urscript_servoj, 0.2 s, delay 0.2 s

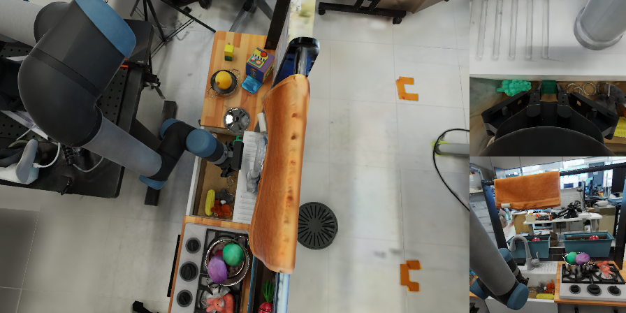R joints -201 -21 96 -184 -83 -20, 683 -80 -75, 34 1 -94, 2 -100 0, 28. Camera 715 -261 922, -3 21 -98, 99 15 0
servoj([-3.5003, -0.3594, 1.6768, -3.2101, -1.4477, -0.3548])
rq_move(170)

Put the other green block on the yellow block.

servoj([-3.4909, -0.4837, 1.7693, -3.1814, -1.4504, -0.3456])
rq_move(255)
